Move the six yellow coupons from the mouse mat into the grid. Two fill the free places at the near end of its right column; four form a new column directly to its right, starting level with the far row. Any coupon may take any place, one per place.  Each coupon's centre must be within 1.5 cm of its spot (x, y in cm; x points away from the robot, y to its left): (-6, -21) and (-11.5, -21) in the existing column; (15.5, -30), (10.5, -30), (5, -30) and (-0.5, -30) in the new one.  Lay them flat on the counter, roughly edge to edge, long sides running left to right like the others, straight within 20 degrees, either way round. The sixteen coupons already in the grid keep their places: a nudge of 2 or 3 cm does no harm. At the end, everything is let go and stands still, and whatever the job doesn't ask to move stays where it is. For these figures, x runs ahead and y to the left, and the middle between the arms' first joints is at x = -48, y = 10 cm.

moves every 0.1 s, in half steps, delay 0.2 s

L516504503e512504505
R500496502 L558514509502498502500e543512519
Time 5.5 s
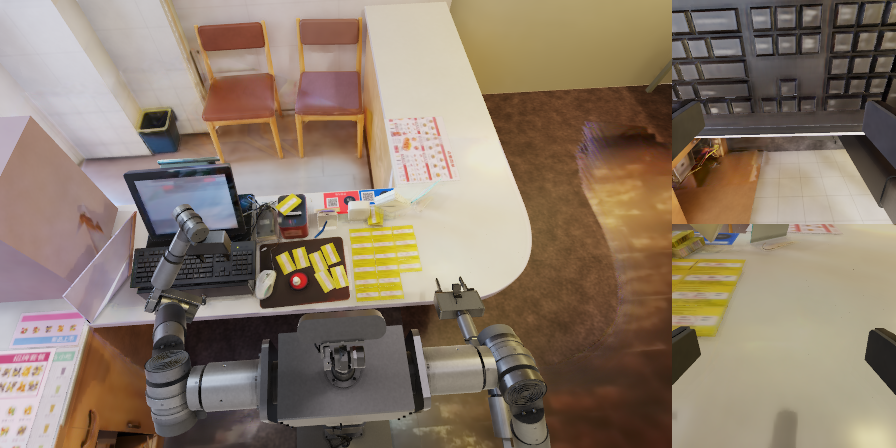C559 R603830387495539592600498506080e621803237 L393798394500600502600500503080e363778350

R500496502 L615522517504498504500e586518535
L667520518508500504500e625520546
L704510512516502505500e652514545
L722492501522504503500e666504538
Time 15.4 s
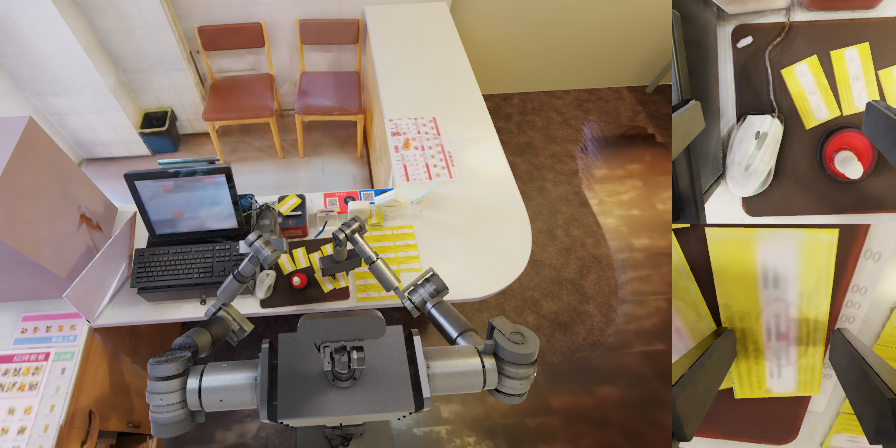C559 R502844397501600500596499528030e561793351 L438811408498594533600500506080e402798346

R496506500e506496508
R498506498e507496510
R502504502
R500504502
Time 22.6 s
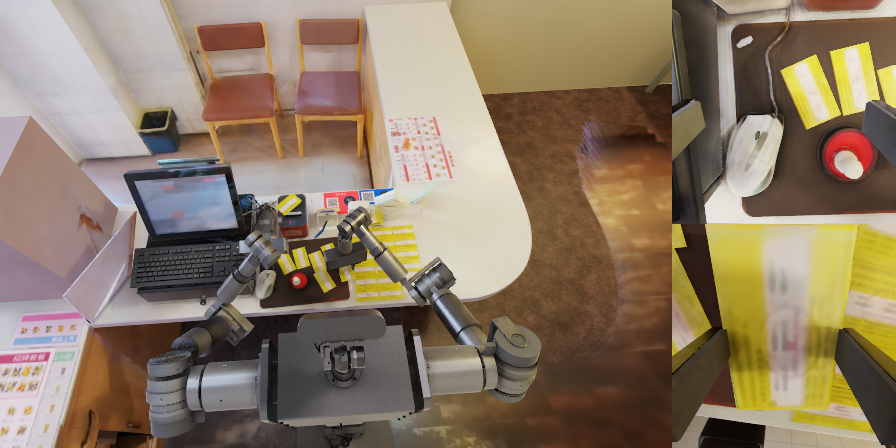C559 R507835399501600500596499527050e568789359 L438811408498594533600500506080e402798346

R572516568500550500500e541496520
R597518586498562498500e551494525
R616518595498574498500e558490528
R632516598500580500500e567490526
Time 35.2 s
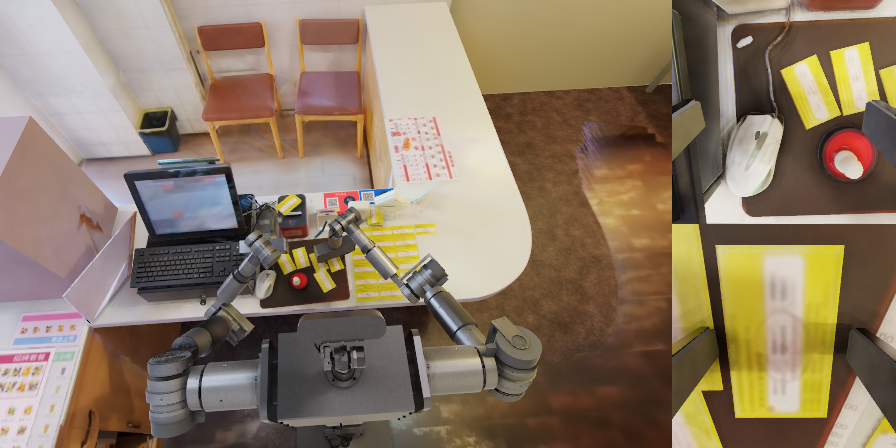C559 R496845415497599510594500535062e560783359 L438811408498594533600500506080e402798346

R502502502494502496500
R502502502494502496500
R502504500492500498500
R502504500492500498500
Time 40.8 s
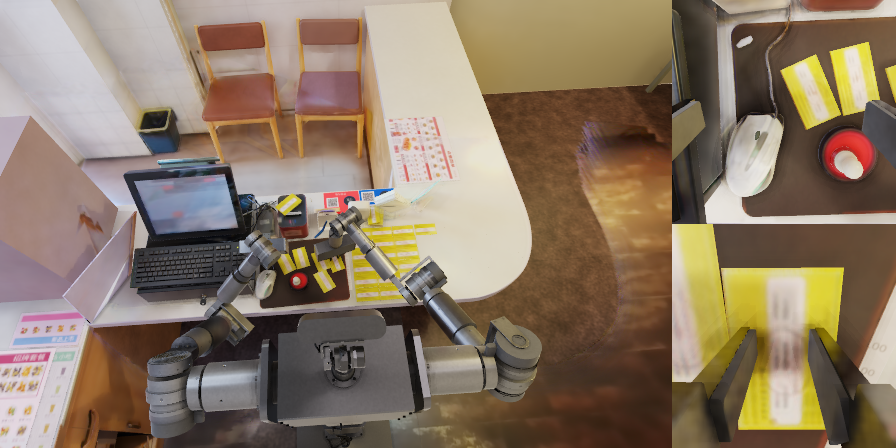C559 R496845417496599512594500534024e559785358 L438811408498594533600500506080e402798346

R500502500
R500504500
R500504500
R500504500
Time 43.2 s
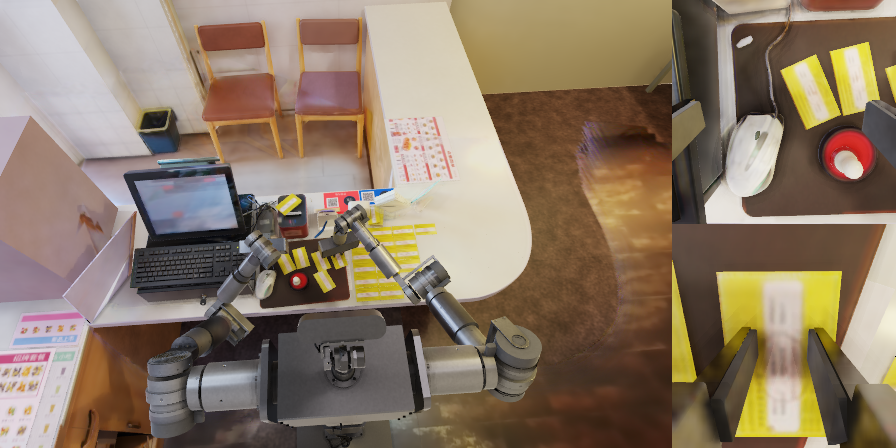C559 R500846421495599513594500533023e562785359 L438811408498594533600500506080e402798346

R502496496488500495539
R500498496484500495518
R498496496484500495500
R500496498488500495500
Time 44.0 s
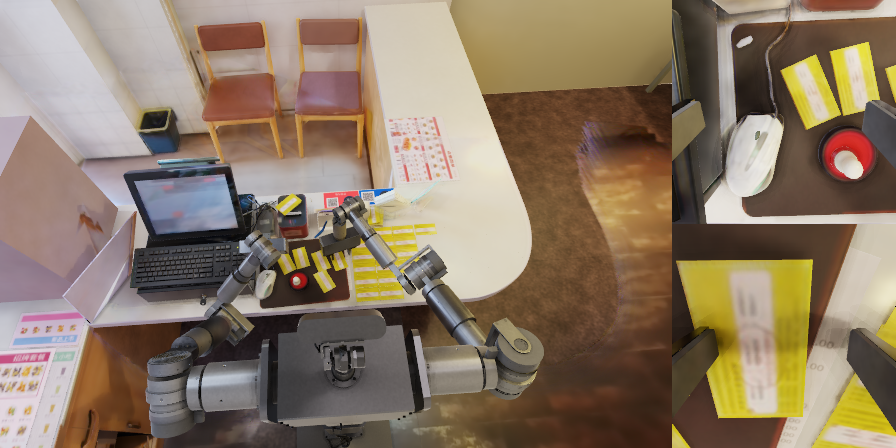C559 R503845419502600499595499533062e557775363 L438811408498594533600500506080e402798346

R498500500504500502500e504510496
R494500500510500503500e511526489
R490502495514500505500e515538483
R489500491516498507500e521548477
R491500487514498505500e519544477
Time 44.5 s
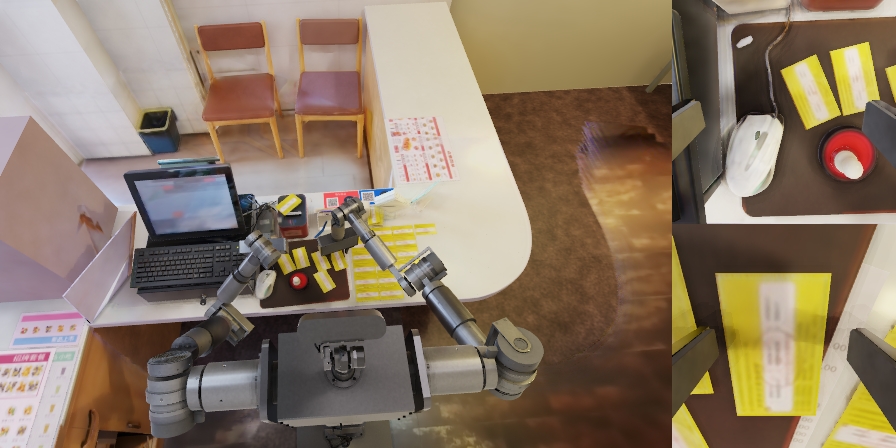C559 R499843419498600506594500534062e558779361 L438811408498594533600500506080e402798346

R495500488510500505500e513532483
R498502494e507516490
hold
hold
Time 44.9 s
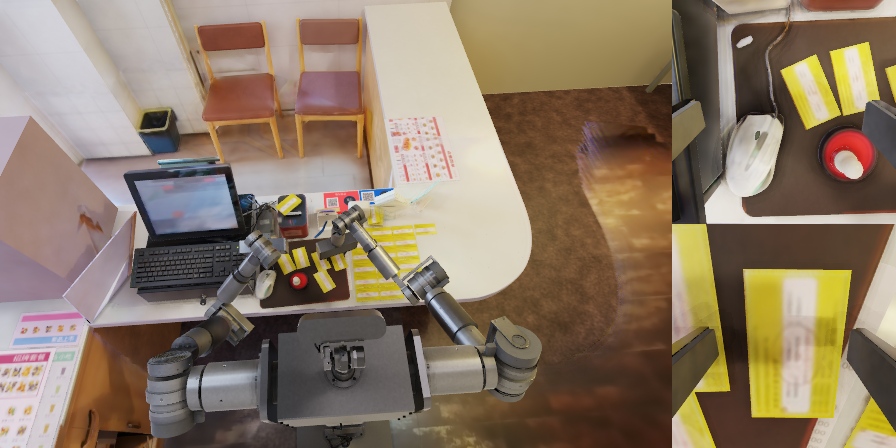C559 R498843418495599513594500534062e561785358 L438811408498594533600500506080e402798346

hold
hold
hold
hold
hold
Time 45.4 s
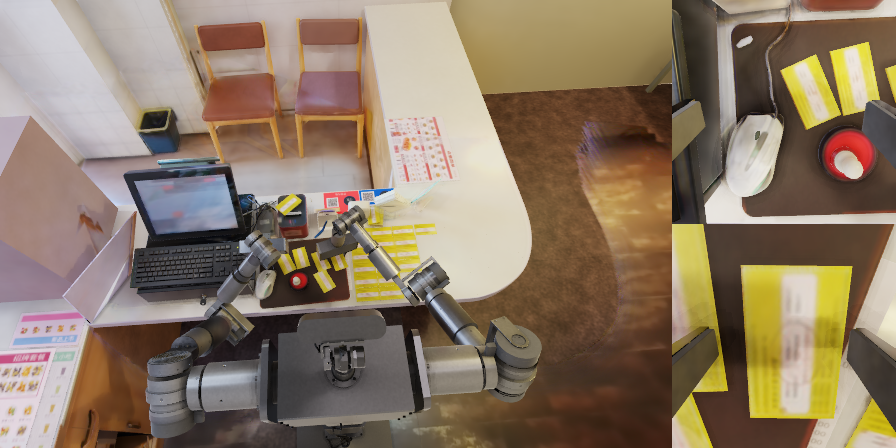C559 R498843418495599513594500534062e561786358 L438811408498594533600500506080e402798346

R500500500500500500460
R502502502500500500460
R504502502500500500481
R504502502
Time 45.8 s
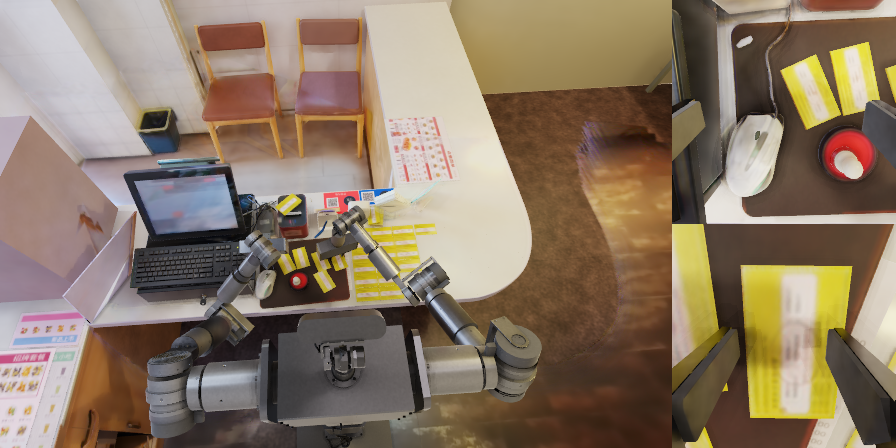C559 R498843418495599513594500534034e561786358 L438811408498594533600500506080e402798346

R504504504
R502502502
R504502502500502500500
R504502504
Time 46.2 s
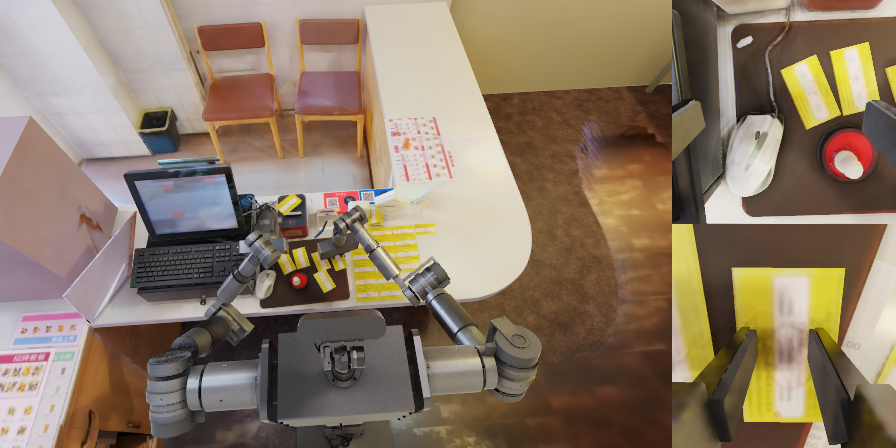C559 R499844418495599513594500534024e562786358 L438811408498594533600500506080e402798346

R504502502
R502502502
R500504502
R500504500
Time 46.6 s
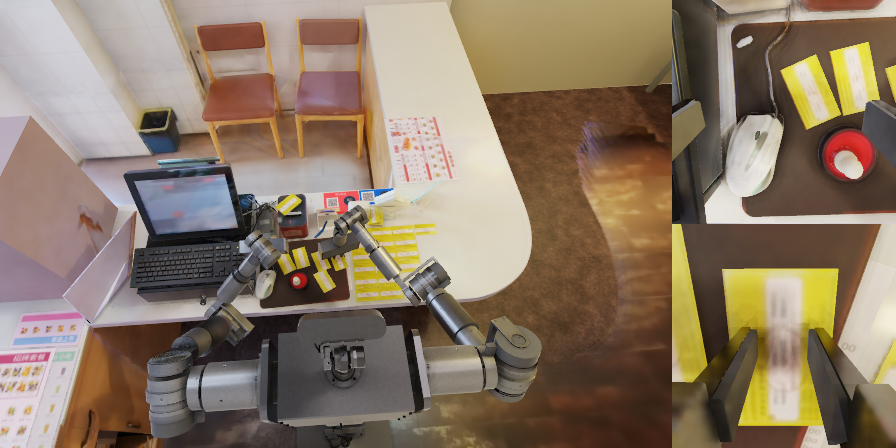C559 R499844419495599513594500533024e562786358 L438811408498594533600500506080e402798346

R500504498
R500506500
R500506500
R500504500
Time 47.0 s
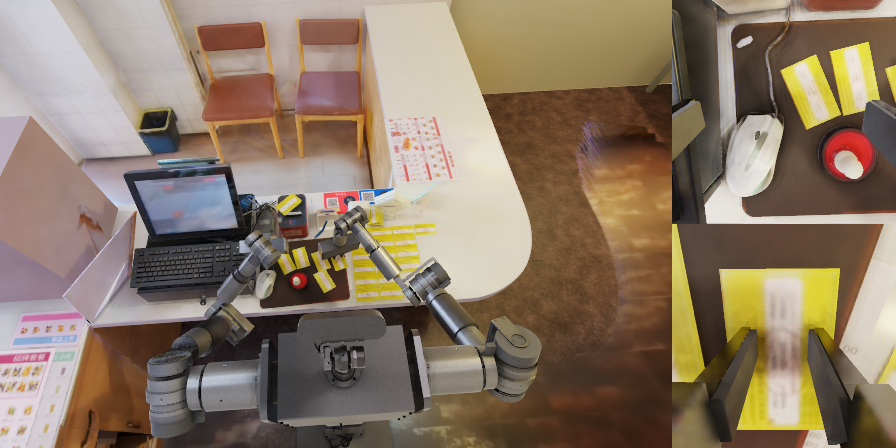C559 R499845419495599513594500533024e562786358 L438811408498594533600500506080e402798346

R500504500
R500506500
R500506498
R500500500
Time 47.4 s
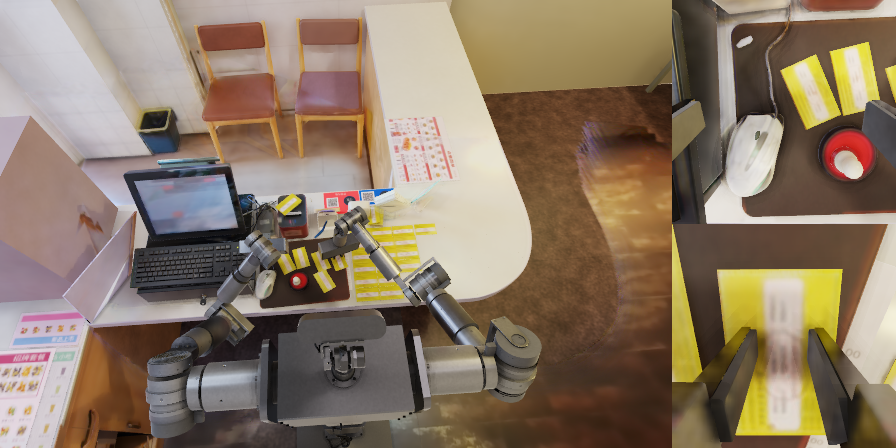C559 R499846419495599513594501533024e562787358 L438811408498594533600500506080e402798346

hold
R500500498
hold
hold
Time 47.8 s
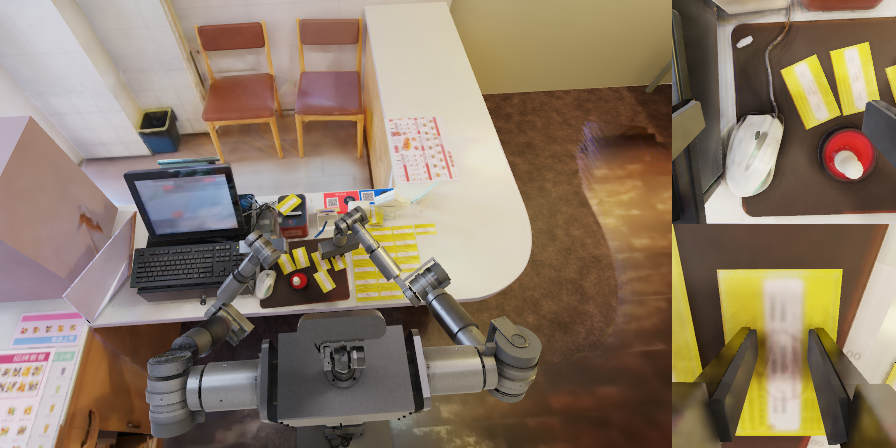C559 R499846419494599513594501533024e562787358 L438811408498594533600500506080e402798346

R500502500
R504502504
R506502508
R508502508
R506502506
R504490504
R502478502
R502486500496500498539
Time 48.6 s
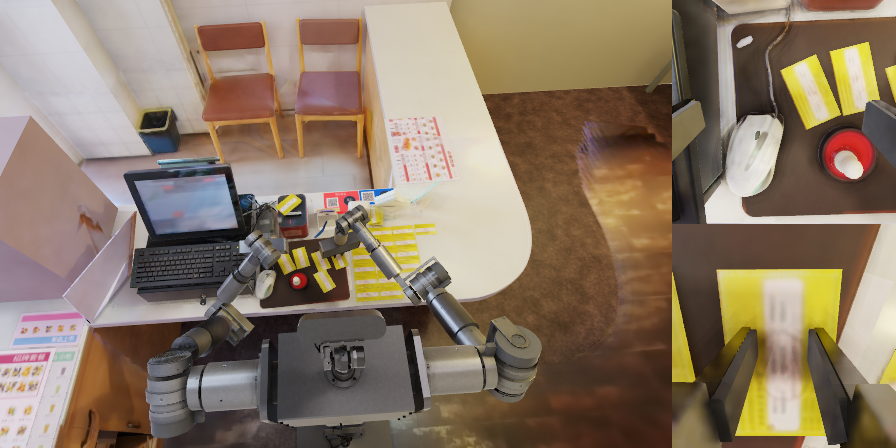C559 R500846420495599513594501533024e562786359 L438811408498594533600500506080e402798346

R502496496490500497539
R500498494488500497518
R500496496488500495500
R500496496488500495500
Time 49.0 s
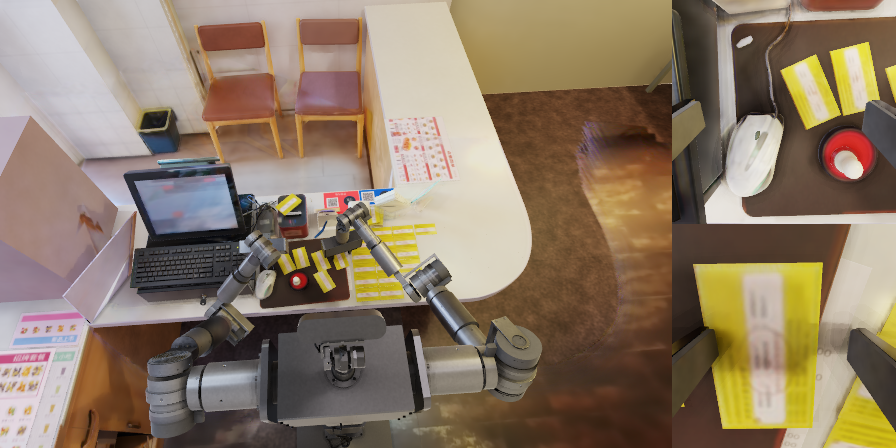C559 R503846420497600508595500532063e562783360 L438811408498594533600500506080e402798346

R498496498490500497500
hold
hold
hold
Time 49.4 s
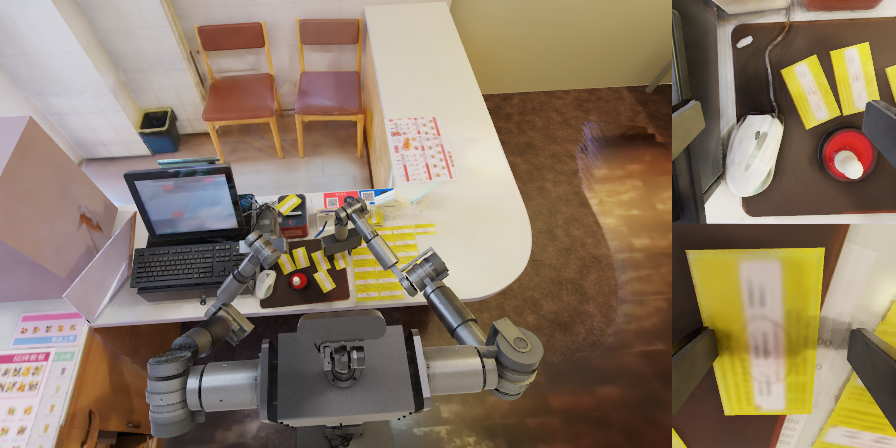C559 R503845419500600500595500532062e559778363 L438811408498594533600500506080e402798346

hold
R498502500502498500460
R496502500506498500460
R496502500508500502481
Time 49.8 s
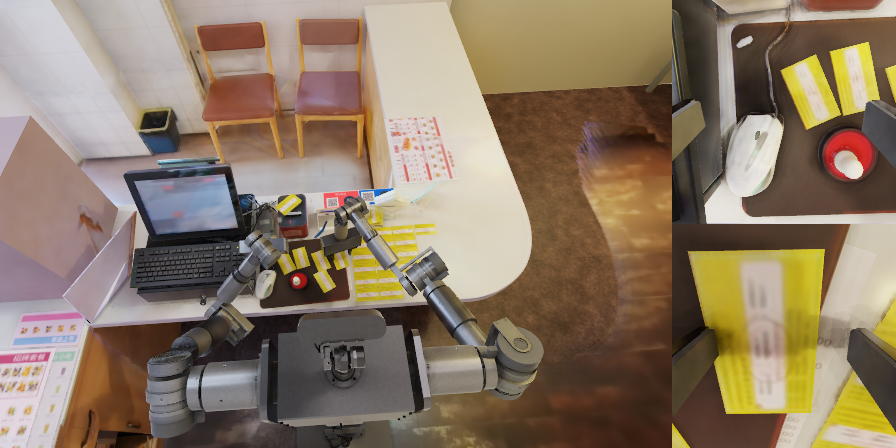C559 R503845419500600501595500532042e559778362 L438811408498594533600500506080e402798346

R496504500508500502495
R496504500506500502500
R496504500506500502500
R496502502508500502500
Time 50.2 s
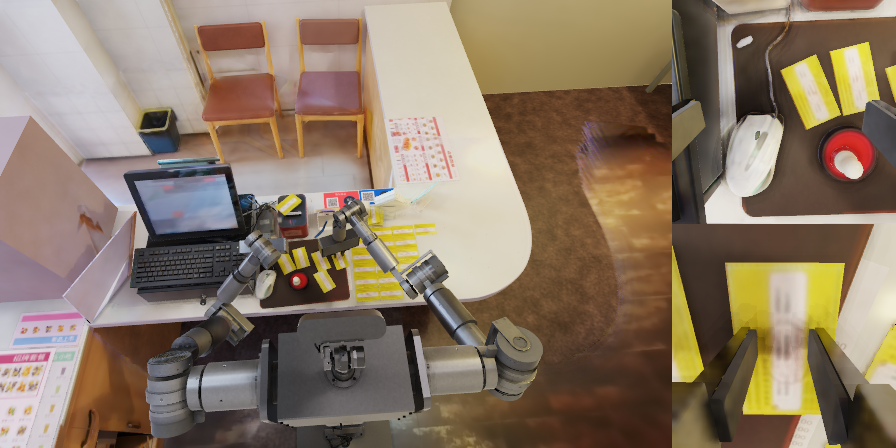C559 R500844419497600506594501533023e559781361 L438811408498594533600500506080e402798346

R496502502508498502500
R496504500506498502500
R496504500506500502500
R498504500
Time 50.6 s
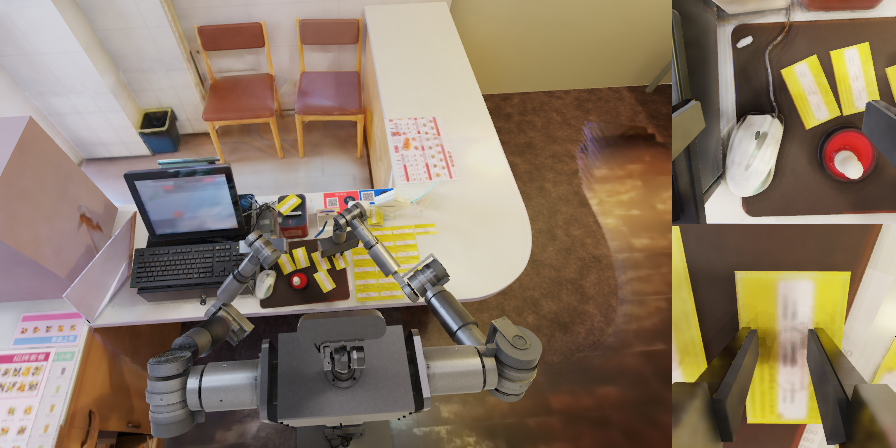C559 R499844420496599511594501534023e561784360 L438811408498594533600500506080e402798346

R500506500
R500506500
R500506500
R500506500
